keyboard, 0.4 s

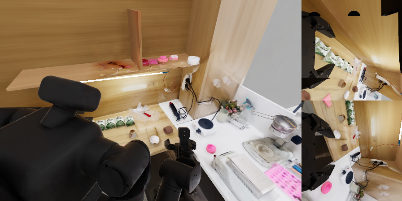R 161 675 554, 0 53 85, 100 -1 0, 108. L -426 681 773, 53 59 61, 77 -3 -64, 108. Camera 799, 0 58 82, 100 0 0

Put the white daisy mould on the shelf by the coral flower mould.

R> a101 f49 w56 i2 q18
